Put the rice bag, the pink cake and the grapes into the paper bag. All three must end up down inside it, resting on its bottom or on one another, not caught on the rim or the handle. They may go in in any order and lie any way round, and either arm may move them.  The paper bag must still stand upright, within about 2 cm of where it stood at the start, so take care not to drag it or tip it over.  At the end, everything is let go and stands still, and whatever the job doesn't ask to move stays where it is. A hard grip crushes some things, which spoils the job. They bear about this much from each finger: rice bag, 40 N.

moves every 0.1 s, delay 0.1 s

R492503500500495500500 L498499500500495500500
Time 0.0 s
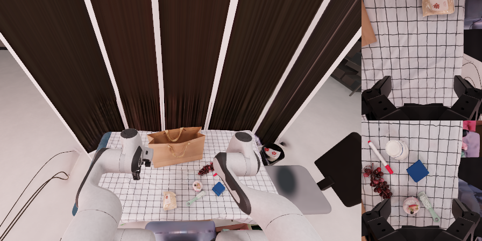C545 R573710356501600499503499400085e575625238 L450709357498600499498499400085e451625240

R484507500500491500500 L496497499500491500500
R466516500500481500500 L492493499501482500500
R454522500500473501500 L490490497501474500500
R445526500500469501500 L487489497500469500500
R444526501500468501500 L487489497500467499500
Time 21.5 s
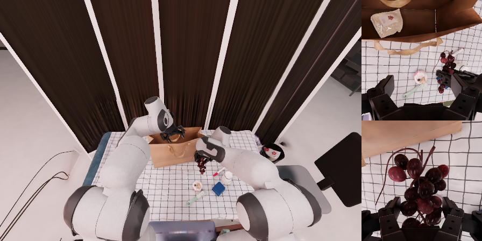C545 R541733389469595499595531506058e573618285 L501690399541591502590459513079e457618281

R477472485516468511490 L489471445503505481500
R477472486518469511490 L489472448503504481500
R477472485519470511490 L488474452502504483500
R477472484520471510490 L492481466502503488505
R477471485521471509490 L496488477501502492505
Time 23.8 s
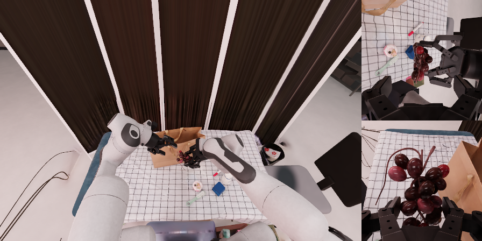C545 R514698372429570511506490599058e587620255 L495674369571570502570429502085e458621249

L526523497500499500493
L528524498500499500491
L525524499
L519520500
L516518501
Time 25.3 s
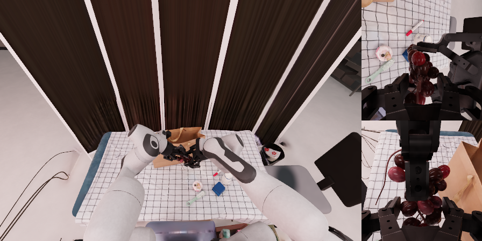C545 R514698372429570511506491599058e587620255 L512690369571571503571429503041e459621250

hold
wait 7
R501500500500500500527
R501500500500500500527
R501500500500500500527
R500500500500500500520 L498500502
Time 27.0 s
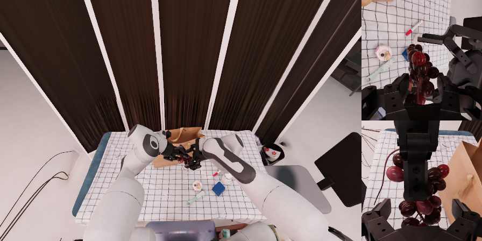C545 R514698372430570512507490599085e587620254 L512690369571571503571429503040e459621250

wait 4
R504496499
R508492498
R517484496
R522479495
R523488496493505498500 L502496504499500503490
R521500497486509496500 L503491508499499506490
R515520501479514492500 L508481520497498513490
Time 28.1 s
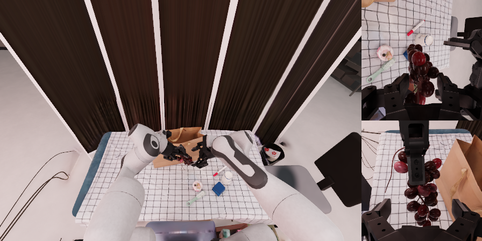C545 R524692371431572511512497599085e587621250 L512689369569573503573431503040e459621251

R513530504475519490500 L510476527496497517490
R511537505473521488500 L511478539496497519490
R510536504474522488500 L510484544497497519490
R512535504475524487500 L508494551497497518490
R512536504476525485500 L510496553497497516490
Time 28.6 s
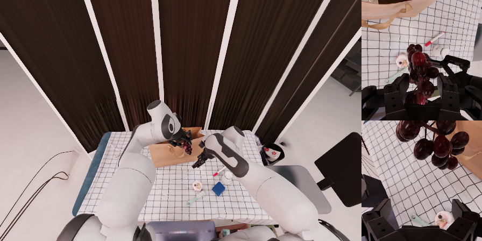C545 R530709372448585497550534580085e579618262 L516680386543590502590457510040e461618269

R511536504478525484500 L508498554498496516490
R511535505479525484500 L508498554498496516490
R511535505480526483500 L510496553498496516490
R512536505481526482500 L510496554498497516490
R511535506483526480500 L509497552499497516490
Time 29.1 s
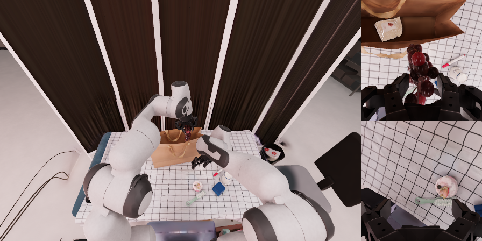C545 R537728374469593481589536530085e573617279 L519679413516599500597484518040e458623303

R511535505484526480500 L510496546499497514490
R507520504491515488500 L507496526499498508490
R506521502493513489500 L504497516500498505490
R507526500492518485500 L501498513500499505490
R504539495493514487500 L504500510500500504490
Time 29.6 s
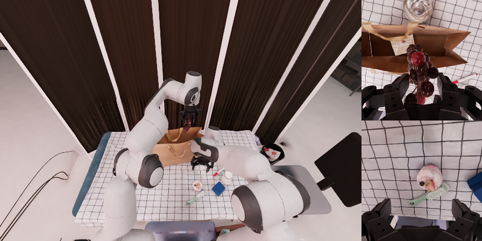C545 R542742375486594469599510488085e571620294 L521678430499600499598502522040e465639329

R499541496496508493500 L507503505
R500525494500503497500 L502502501
R500514493 L500498499
R497506498 L503501498
R499503499 L504503499
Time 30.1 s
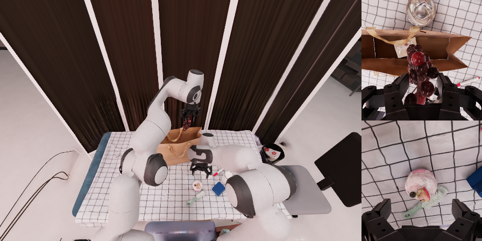C545 R542757372492593465597500478085e569623303 L521677431496600499597504522040e468643332

L502502500
hold
hold
hold
hold
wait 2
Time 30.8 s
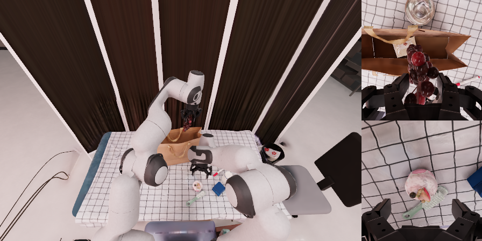C545 R542757372492593465597500478085e569623303 L522678431496600499598504522040e468643332

R499503499500499500500 L498504504
R498507498500497500500 L497508507
R498510496500496500500 L495521512
R499511496500496500500 L494532514
R499514495500495500500 L495546509
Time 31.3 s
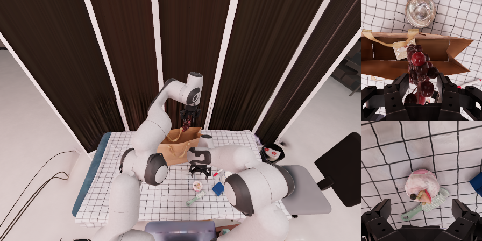C545 R541760371493593465598500481085e568623305 L520684434496600499597504522040e468644333

R498517494500495500500 L497553503
R498519493500496500500 L498557498
R499517494501496500500 L498556498
R500515495 L498556499
R499515494 L499556499
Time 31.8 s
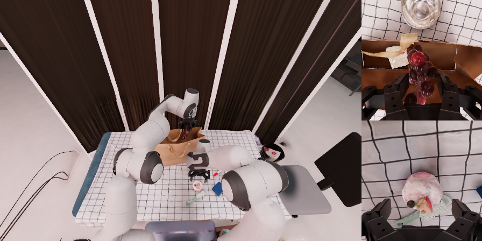C545 R540768368495593464599501489085e567625309 L519712436496600499597504522040e463642332

R499514494 L500554498
R499512495 L500552498
R499510496 L499545497
R499510496 L500539497
R499507497 L500529499
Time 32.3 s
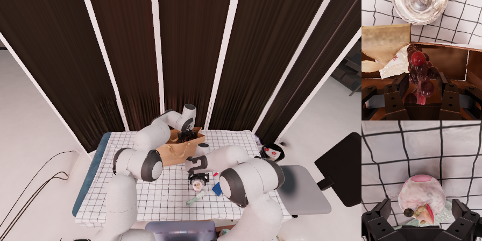C545 R540775366496593465599500489085e566627312 L518738434497600498597504522040e461644335

R499505498 L501522500
R499502499 L500513501
R500503498 L501507501
R500502498 L501502501
hold
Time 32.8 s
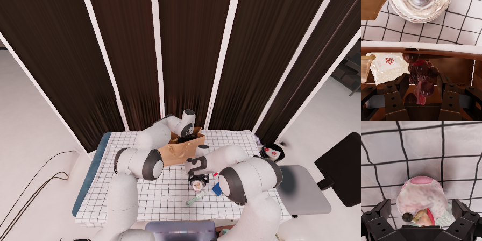C545 R540777365496593465599500489085e566628313 L518747434497600499597504522040e462646336

R499500500500500500460 L501501501500501500532
R499499500500500500460 L501501501500501500532
R499499500500500500460 L501501501500500500532
R500500500500500500460 L501500501500500500523
R500500499499500500460 L501500500500500500515
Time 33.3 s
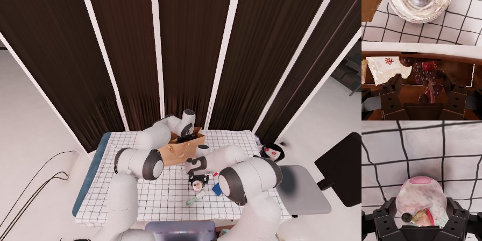C545 R540777365496593465599500489067e566628314 L518747434497600499597504522062e462646336

R500500500499500500460 L501500500500500500505
R500500500500500500460
hold
hold
hold
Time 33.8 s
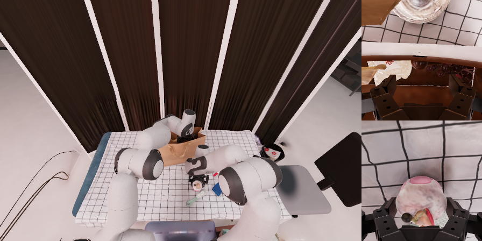C545 R540777365496593465599500489067e566628314 L518747434497600499597504522072e462647337

hold
hold
hold
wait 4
L500493500
L500486500
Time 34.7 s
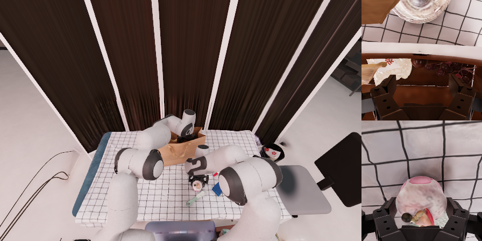C545 R540777365496593465599500489067e566628314 L518747434497600499597504522072e462646336

L500465501
L501450501
R501497501 L501436502
R501493503 L502433502
R501481507 L495443496499502499500
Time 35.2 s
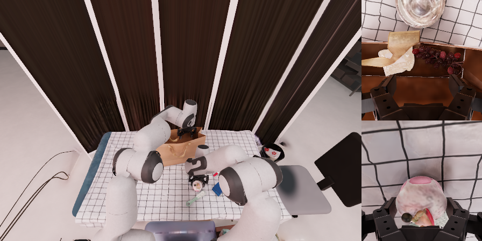C545 R540776365496594465599500489067e566627313 L518724435496600500597504522072e462641331

R501471511 L488452490499504499500
R499458515 L472473474499507499500
R498453516500499500490 L461485462500510499500
R490448516502497500490 L453496452500511499500
R484446515504496500490 L453497452500511498500
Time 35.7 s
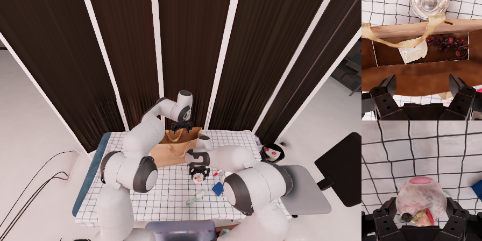C545 R540759372496594466600501491067e568623304 L506706425496600499599504511072e458630317

R478444513505496501490 L454497452500511498505
R477444513505495501490 L454497453501511498505
R478444513505495501490 L453497452501511499500
R477445513505495501490 L454496452500511499500
R477446515506495500490 L454497454500511498500
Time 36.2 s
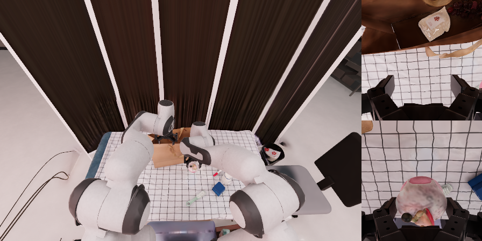C545 R529730379497597476600503499067e568619292 L482703400497600499599503490077e457618286

R477447516506495500490 L453497454500511498500
R475455525505495500490 L453497453501511498500
R475463533505495500490 L454496453501511498500
R475475547505494500490 L454496453500511498506
R473481552505494500490 L454497453500511498506
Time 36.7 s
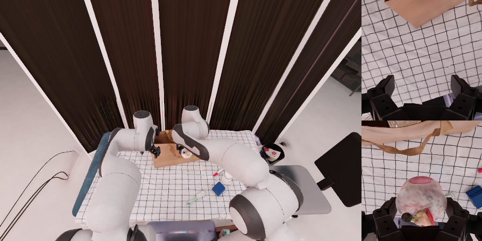C545 R517707392499599487600502509067e566620293 L458701376498600499595501470078e459619258

R473482554505495500490 L456497456501511499505
R473480553505495500490 L456497457501511499500
R474480550504495499490 L468498468500508499500
R475482548504495499490 L479499479500505499500
R482487535503496499490 L493501493
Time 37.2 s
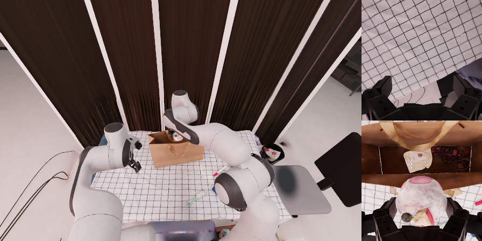C545 R503698418500600497598501519067e560628312 L438699356500600500589500454084e460626239

R488491523502497500490 L498501497
R495495508
R497497503
hold
hold
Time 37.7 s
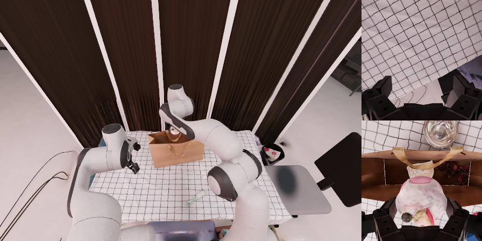C545 R499695426500600500598500521067e557634320 L437699355500600499588500453084e460626238

hold
hold
hold
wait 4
R500508500
R500515500
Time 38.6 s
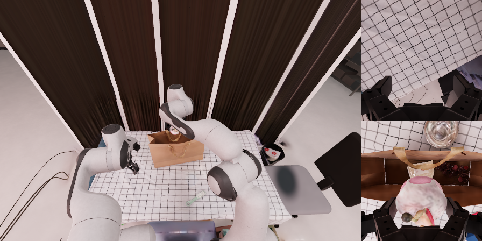C545 R499695426500600500598500522067e556634321 L437699355500600500588500453084e460626237

R500535500
R500548500
R501561500
R501563500
R501560499
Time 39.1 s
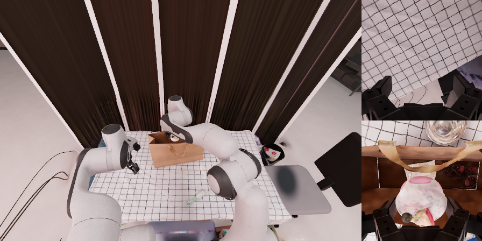C545 R499717426500600499598500522067e556635322 L437699355500600500588500453084e460626237

R500557498
R500549497
R501544497
R501537498
R501533500
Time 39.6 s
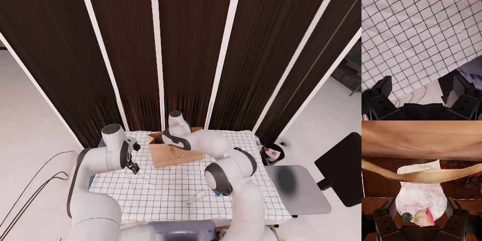C545 R500744424500600499598500522067e555640327 L437699355500600500588500453084e460626237

R500528501
R500525501
R499516500
R499509500
R500502500
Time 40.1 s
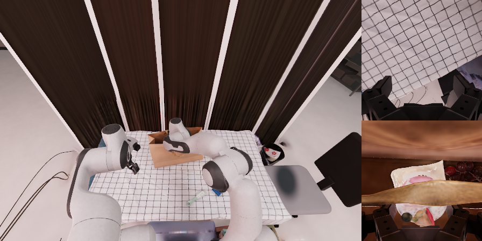C545 R500756425500600499598500522067e554644331 L437699355500600500588500453084e460626237

hold
R500500500500500500518
R500500499500500500518
R500500499500500500518
R500500499500500500512
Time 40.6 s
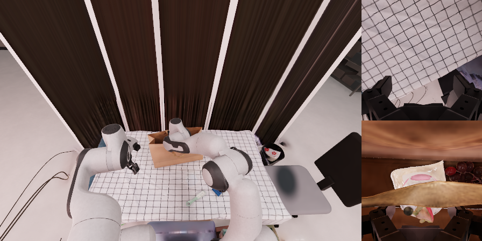C545 R500757425500600500598500522078e554644331 L437699355500600500588500453084e460626237

hold
hold
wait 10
R500494500
R500489500
R500475500
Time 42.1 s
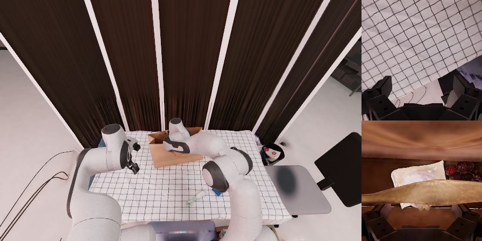C545 R500755425500600500598500522085e554643330 L437699355500600500588500453084e460626237

R500465499
R499454500
R500450500
R499445502
R499441503
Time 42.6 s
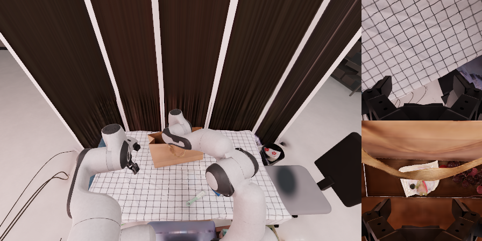C545 R500734425500600501598500522085e556637325 L437699355500600500588500453084e460626237

R498437503
R499438502
R499442502
R499445502
R498461502
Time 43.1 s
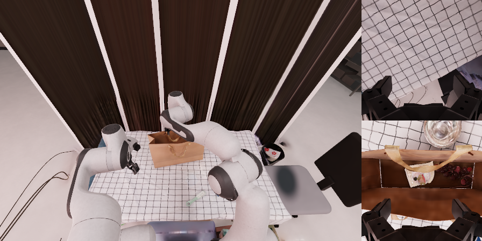C545 R500703427500600501598500522085e557634321 L437699355500600500588500453084e460626237

R498475501
R497494501
R498500501
hold
hold
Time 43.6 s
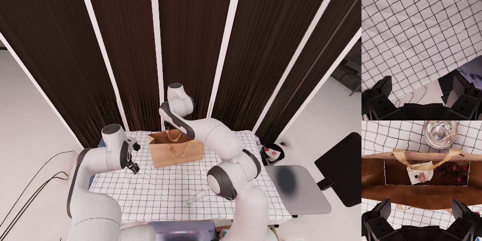C545 R499694427500600500598500522085e556635322 L437699355500600500588500453084e460626237

hold
hold
hold
hold
hold
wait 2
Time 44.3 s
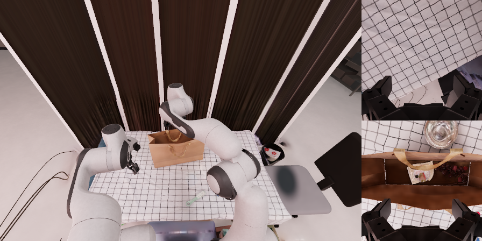C545 R499694427500600500598500522085e556635322 L437699355500600500588500453084e460626237

hold
hold
hold
hold
hold
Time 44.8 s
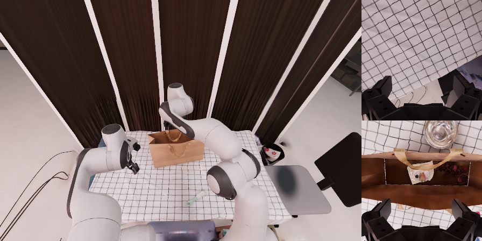C545 R499694427500600500598500522085e556635322 L437699355500600500588500453084e460626237

done
